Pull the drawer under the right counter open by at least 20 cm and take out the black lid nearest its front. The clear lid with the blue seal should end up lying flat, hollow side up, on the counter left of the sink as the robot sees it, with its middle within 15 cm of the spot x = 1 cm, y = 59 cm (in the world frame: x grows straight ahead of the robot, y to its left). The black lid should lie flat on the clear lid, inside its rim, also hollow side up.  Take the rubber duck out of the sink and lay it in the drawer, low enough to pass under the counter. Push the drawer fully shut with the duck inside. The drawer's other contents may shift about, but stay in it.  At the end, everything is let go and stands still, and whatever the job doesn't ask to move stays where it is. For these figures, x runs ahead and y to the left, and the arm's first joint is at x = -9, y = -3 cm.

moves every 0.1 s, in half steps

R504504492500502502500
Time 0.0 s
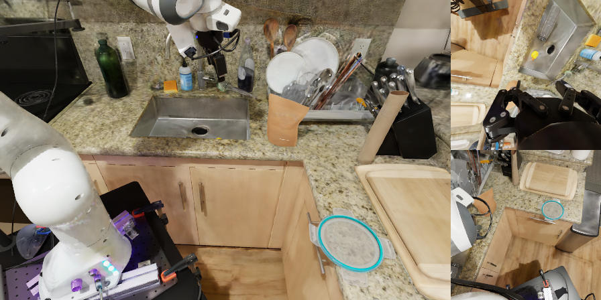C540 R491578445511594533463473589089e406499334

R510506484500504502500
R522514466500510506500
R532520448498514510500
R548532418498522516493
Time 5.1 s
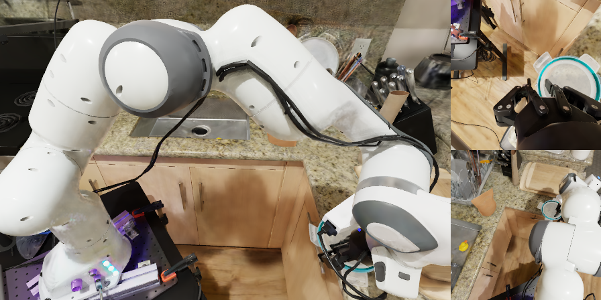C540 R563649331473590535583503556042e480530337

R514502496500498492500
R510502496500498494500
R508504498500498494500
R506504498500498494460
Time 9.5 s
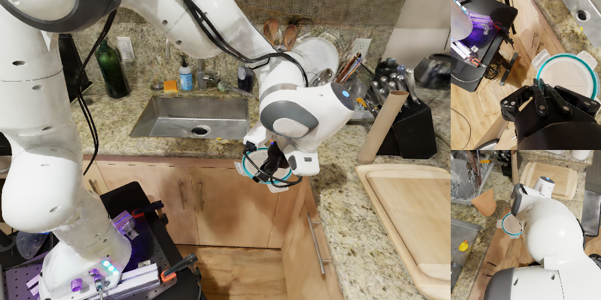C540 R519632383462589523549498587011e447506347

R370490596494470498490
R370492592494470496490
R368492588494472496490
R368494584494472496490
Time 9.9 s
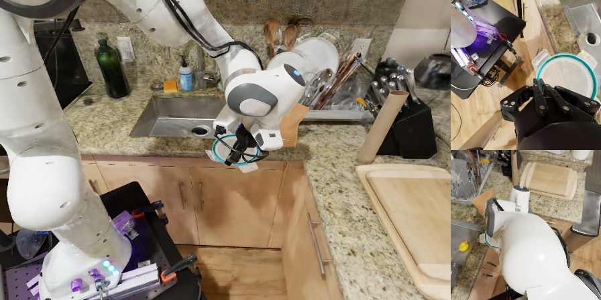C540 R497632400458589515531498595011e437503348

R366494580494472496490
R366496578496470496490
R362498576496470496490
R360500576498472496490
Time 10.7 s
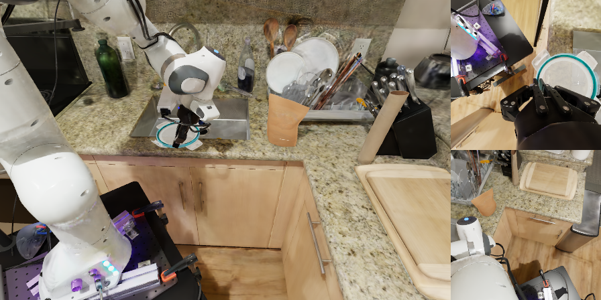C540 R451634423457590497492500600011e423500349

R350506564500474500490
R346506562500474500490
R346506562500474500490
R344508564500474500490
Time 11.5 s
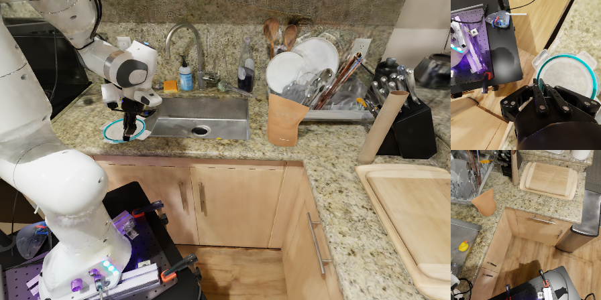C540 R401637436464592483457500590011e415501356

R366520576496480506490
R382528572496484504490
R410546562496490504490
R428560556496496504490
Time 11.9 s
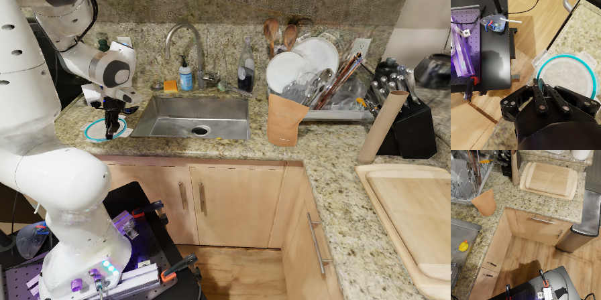C540 R384641442465591480447499585011e416504365

R452562546494500504490
R466556540494504502490
R480538536496506502490
R488520534496506502490
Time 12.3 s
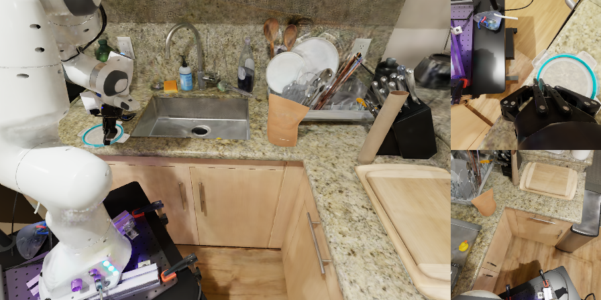C540 R379649444464591478446499584011e418507373

R492506532496506500490
R494504528496506500490
R496504526496506500490
R496504524496506500490
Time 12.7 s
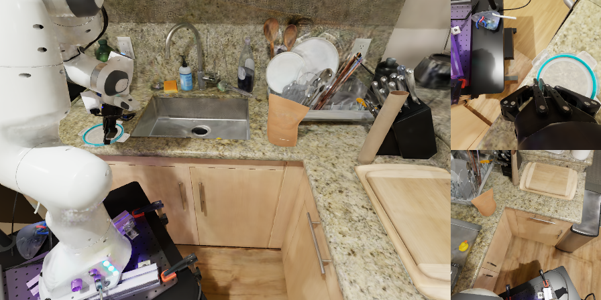C540 R379649445464591478447499584011e419508374

R496504520
R498504512
R498504504
R500504498
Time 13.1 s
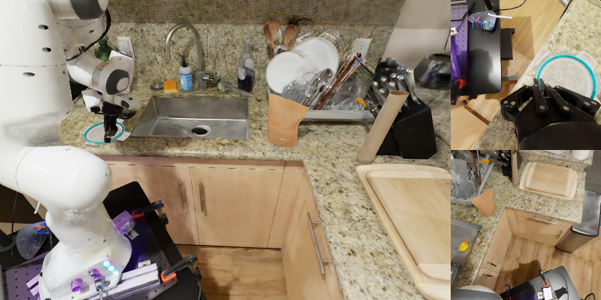C540 R378649448464591479448499586011e420509376

R502504496
R502504494
R502504494
R502504494
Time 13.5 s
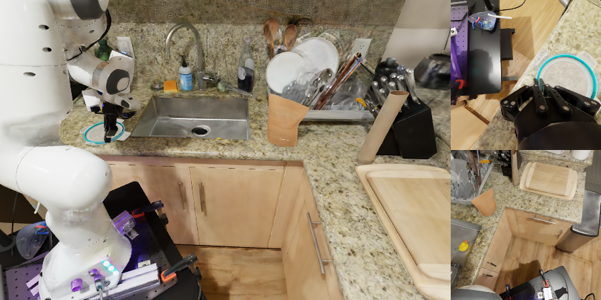C540 R378649448464591479449500586011e420509376

R502504494
R502504494
R502504494
R502504494
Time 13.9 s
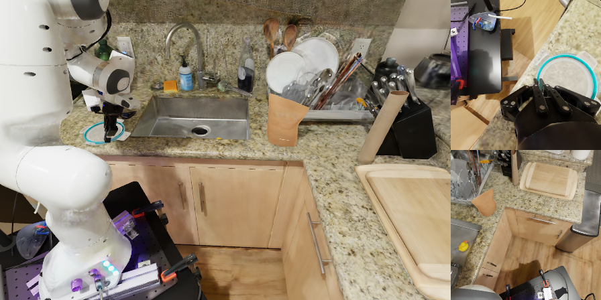C540 R378649448464591478448500586011e420509376

R502504494500498500520
R502504494500498500520
R502504494500498500519
R500504498502500500511
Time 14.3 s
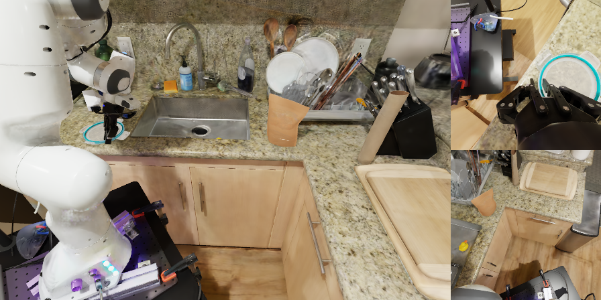C540 R378649448464590477448501586029e420509376

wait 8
R504482500
R510462500
R526438496504502500500
R544414494506504498500
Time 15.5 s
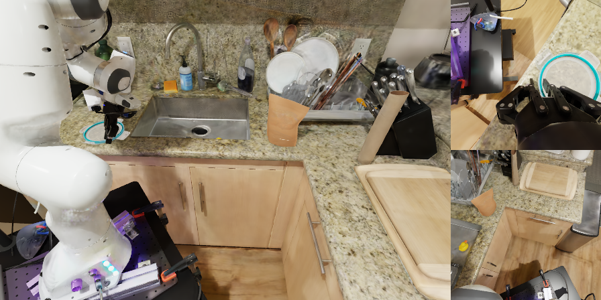C540 R379648448464591478449501586030e420509375

R574412484510512496500
R596416474514518496500
R630434458518526494500
R654448450522532490500
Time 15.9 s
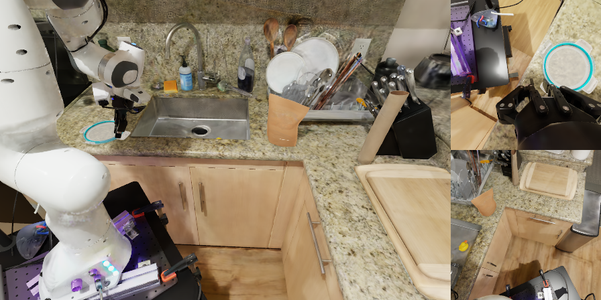C540 R391641448464592484456498590030e418504366

R672458448528536488500
R678464448532540486500
R678466448534540486500
R678466448534540484500
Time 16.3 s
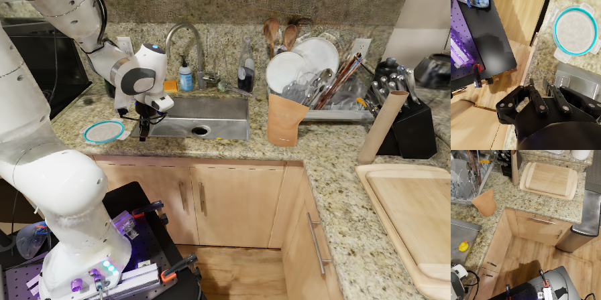C540 R421639441469595505477488597030e416500352

R676466450534540484500
R676466452534540484500
R674468452534540484500
R672470452534542484500
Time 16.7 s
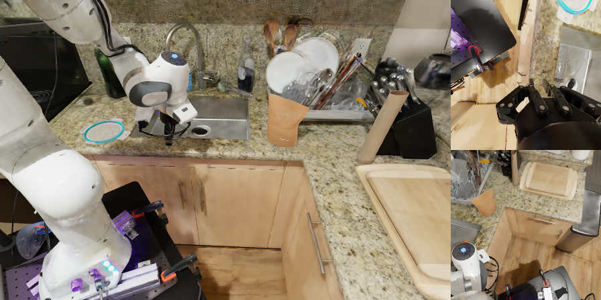C540 R449638434480595525498475597030e415499345

R670474446532542484500
R670478442532542484500
R666482436534542484500
R666486430534542484500
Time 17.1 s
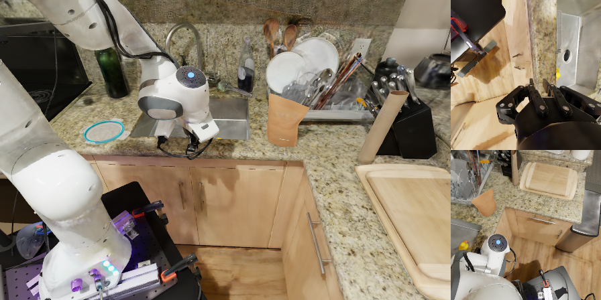C540 R475638424495591542518460590030e419499343

R662496422534542484500
R662502418532542484500
R662506416532542482500
R664510414532544480500
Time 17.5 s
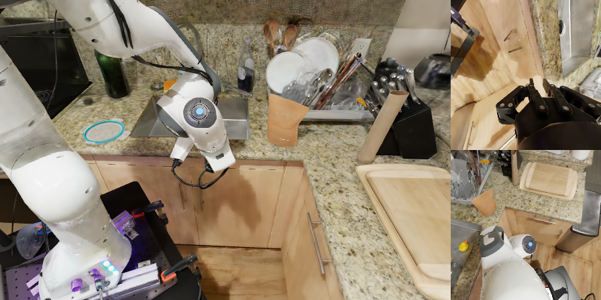C540 R496641407512584553535446577030e425500343

R656514408534542480500
R650518404536542480500
R644522392536542480500
R638524384536542478500
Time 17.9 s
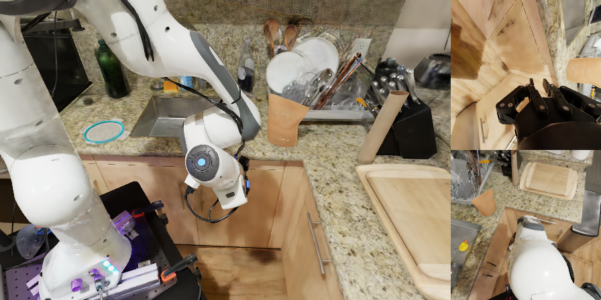C540 R514647389530575559548434559030e436502345

R632528376534542478500
R630530372532542476500
R628532370530542476500
R628534368530542476500
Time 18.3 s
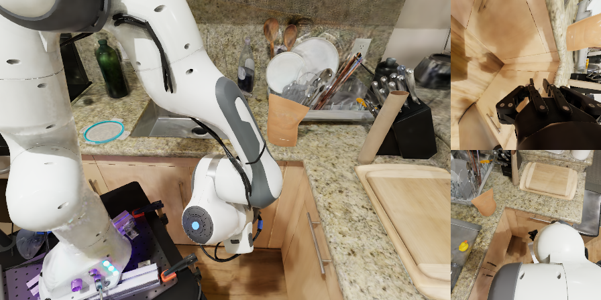C540 R526653370546565561553425539030e449506345

R624532378528538478500
R620532388524536478500
R618532420522534478500
R620534448522532478500
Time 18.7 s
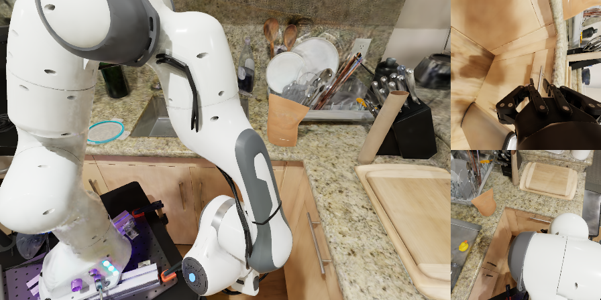C540 R541662350563553556555418516030e466517344

R618534486520530478500
R618536514520528480500
R602526528516522482500
R588514530514516484500
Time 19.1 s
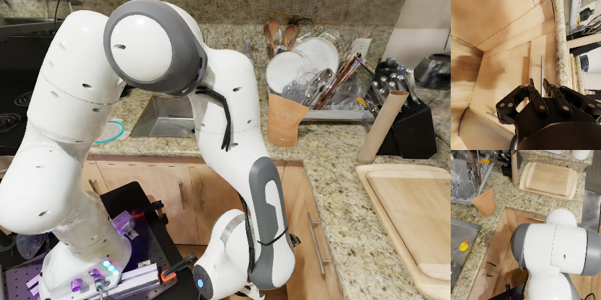C540 R551671351572547551553415504030e476527347

R570494518510510486500
R556476508508508486500
R548466500508508486500
R542460500508506486500
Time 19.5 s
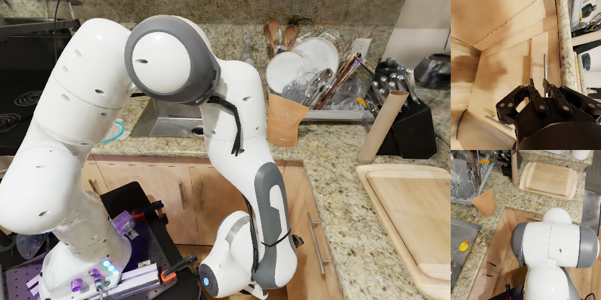C540 R554674352573546550552415502030e479532348

R540460502508506488500
R538460502508506488500
R532466502506504490500
R520474502504504492500
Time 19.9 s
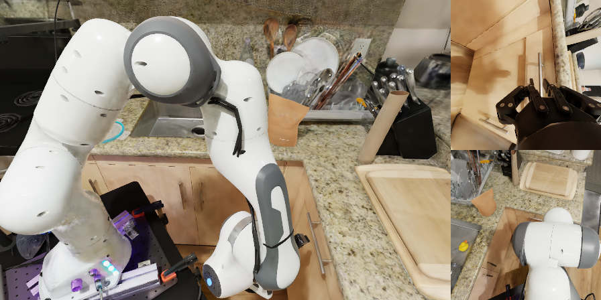C540 R558672352576542550549413499030e479532348

R508482502
R500488502
R496494502
R494496500
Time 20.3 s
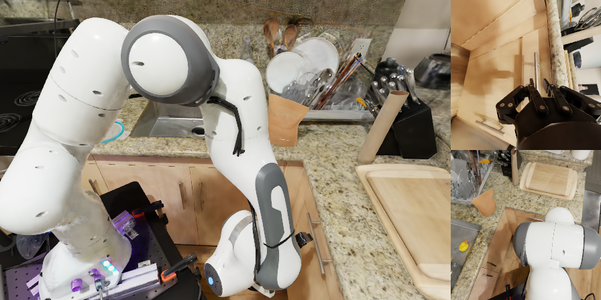C540 R560669352577539550547412497030e479531347

R492500500
R492500500
R492500500
R496500500
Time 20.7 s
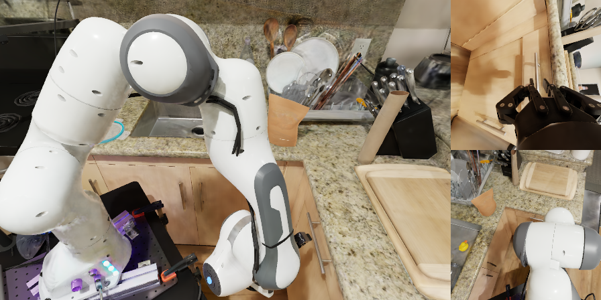C540 R559669352577540550547412498030e479531347

hold
hold
hold
R514506508
R528512516
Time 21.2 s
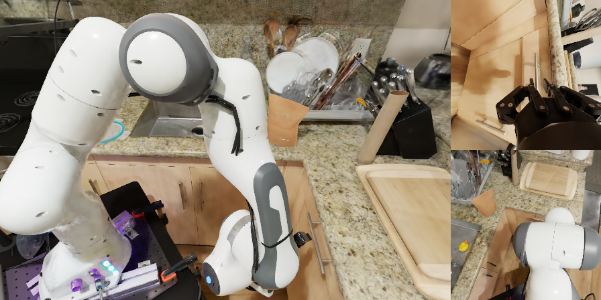C540 R559669352577540549547412498030e479530347

R546518526
R560528532
R558536528
R554544524498498506500
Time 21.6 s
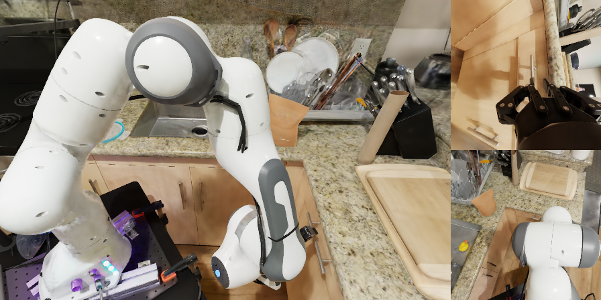C540 R566668357578537550544410497030e480532348

R538542516498498508500
R526540508498500508500
R520532502498500508500
R516530500500500508500
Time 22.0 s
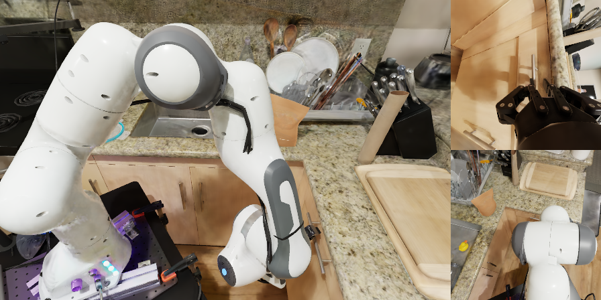C540 R568670358578537550544410498030e481534349

R512528502500500508500
R510528502500500508500
R508524502500500506500
R506518502
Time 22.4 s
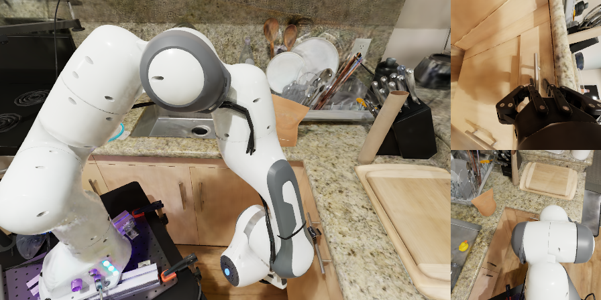C540 R569673359577539550546411498030e482535349

R504510500500500504470
R502502498500500502470
R500496496500500500473
R498494496500500500482
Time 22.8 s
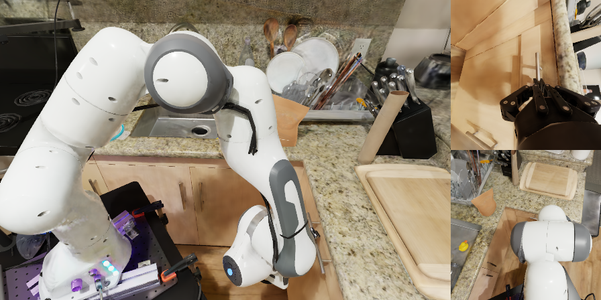C540 R570674359577540550547412498012e483537350

R496498498500500500489
R496498498500500500488
R496498498500500500488
R496498498
R496498498
R496498498
R496498498
R496498498
R496498498
R496498498
R496498498
R496498498
R496498498
R496498498
R496498498
R496498498
R496498498
R496498498
R498498498
hold
